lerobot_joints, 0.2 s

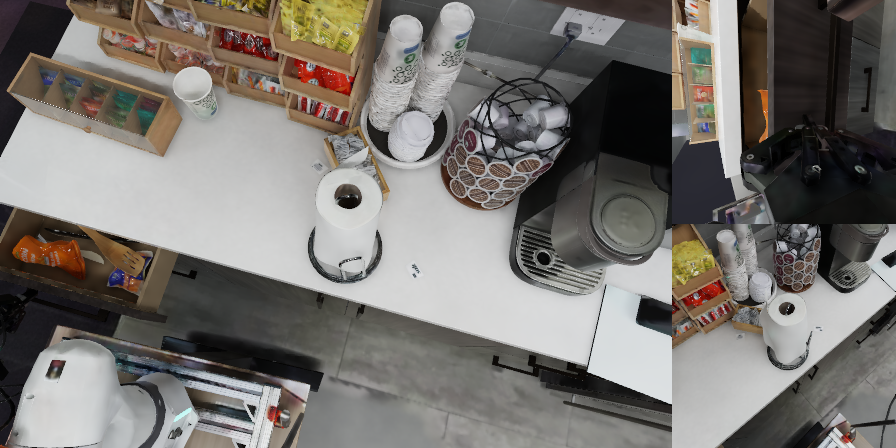R joints 98 51 -4 -118 -59 116 68, 151 413 111, 83 -29 -49, -50 2 -87, 1. Camera 199 -334 1177, 27 6 -96, 23 -97 0
{"j1.pos": 98.3, "j2.pos": 50.5, "j3.pos": -3.9, "j4.pos": -117.5, "j5.pos": -59.0, "j6.pos": 115.8, "j7.pos": 67.9, "grip.pos": 1}

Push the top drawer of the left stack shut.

{"j1.pos": 92.9, "j2.pos": 49.7, "j3.pos": -7.8, "j4.pos": -119.4, "j5.pos": -64.9, "j6.pos": 121.8, "j7.pos": 65.5, "grip.pos": 0}
